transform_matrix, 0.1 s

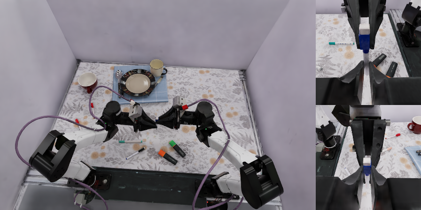R 228 -8 238, 1 100 -1, 100 -1 -2, 10. L 227 7 189, -2 -100 -1, -100 2 2, 8. Camera -132 -20 943, 53 2 -85, 7 -100 1
right matrix: 0.021 1.000 0.008 0.228 0.013 -0.008 1.000 -0.008 1.000 -0.021 -0.013 0.238; gripper: 0.010
left matrix: 0.024 -1.000 -0.017 0.227 -0.013 0.017 -1.000 0.007 1.000 0.024 -0.012 0.189; gripper: 0.008

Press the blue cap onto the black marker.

right matrix: 0.018 1.000 0.005 0.228 0.014 -0.005 1.000 -0.009 1.000 -0.018 -0.014 0.238; gripper: 0.032
left matrix: 0.021 -1.000 -0.018 0.227 -0.012 0.017 -1.000 0.007 1.000 0.021 -0.012 0.190; gripper: 0.000
